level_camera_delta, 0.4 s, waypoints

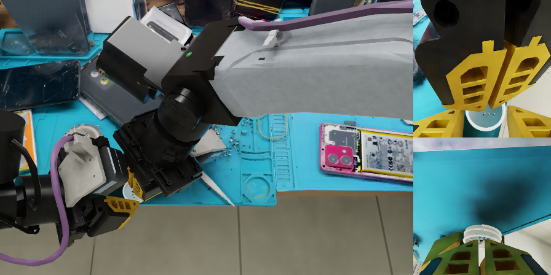R -87 511 195, -43 88 -18, 59 13 -80, 1. L -106 520 188, 78 55 28, 35 -1 -94, 31. Camera 537, 0 89 46, 100 0 0

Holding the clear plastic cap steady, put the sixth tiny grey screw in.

R501499501500500499515 L500500500500500500495
